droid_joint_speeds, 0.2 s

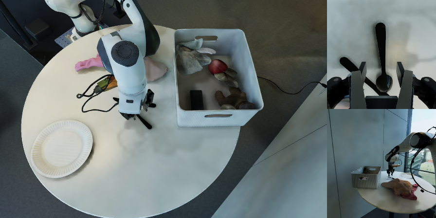R joints -8 17 -11 -106 4 123 -13, 596 -194 42, -1 1 -100, -14 -99 -1, 54. Camera 904 -405 778, -30 35 -89, 75 67 1

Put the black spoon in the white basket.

[0.00, 0.00, 0.00, 0.00, 0.00, 0.01, 0.00, 0.38]
